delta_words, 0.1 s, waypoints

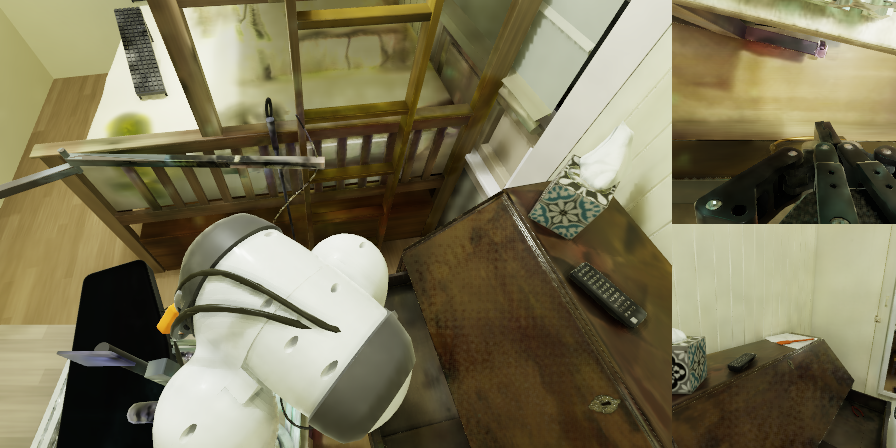R 3 955 228, -13 99 -3, -23 0 97, 0. Camera 950, 0 83 56, 100 0 0

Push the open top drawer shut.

R right 19 down 23 away 12 ccw 1 open 1
